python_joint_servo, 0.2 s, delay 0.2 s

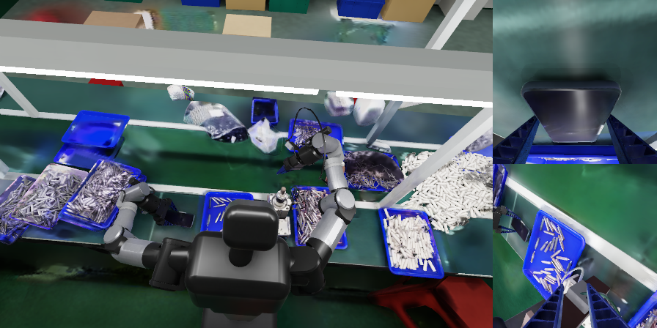R joints -82 -51 44 -46 -110 95 -101, 479 -163 262, -2 63 -78, 43 -70 -57, 28. L joints -19 62 -15 -68 94 83 17, 303 372 16, -5 -43 -90, 99 -10 0, 79. Camera -183 -10 1378, 53 1 -85, 6 -100 3
right.servo_j([-1.428, -0.896, 0.767, -0.808, -1.922, 1.667, -1.765])
right.gripper.move(0.028)
left.servo_j([-0.339, 1.087, -0.270, -1.189, 1.636, 1.448, 0.302])
left.gripper.move(0.079)

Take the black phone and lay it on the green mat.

right.servo_j([-1.428, -0.897, 0.769, -0.808, -1.924, 1.665, -1.765])
right.gripper.move(0.027)
left.servo_j([-0.328, 1.109, -0.257, -1.220, 1.651, 1.459, 0.277])
left.gripper.move(0.103)
